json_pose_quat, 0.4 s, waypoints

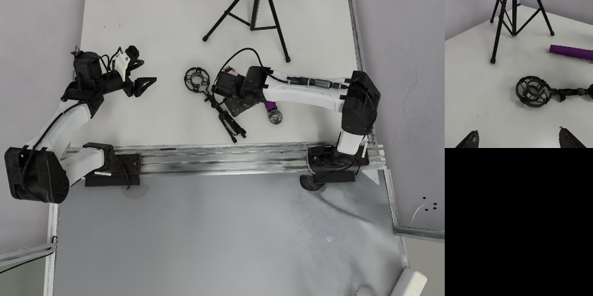R 187 -65 126, 31 1 -95, -47 87 -15, 74. L 275 244 180, 49 -75 -44, -82 -57 5, 75. Camera -167 13 990, 22 0 -98, -4 -100 0
{"right": {"position": [0.187, -0.065, 0.126], "rotation": [0.152, -0.254, 0.955, -0.037], "gripper": 0.074}, "left": {"position": [0.275, 0.244, 0.180], "rotation": [0.263, 0.758, -0.383, 0.457], "gripper": 0.075}}

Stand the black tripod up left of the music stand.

{"right": {"position": [0.170, -0.026, 0.106], "rotation": [0.097, -0.278, 0.953, -0.069], "gripper": 0.070}, "left": {"position": [0.255, 0.221, 0.202], "rotation": [0.291, 0.718, -0.453, 0.442], "gripper": 0.067}}
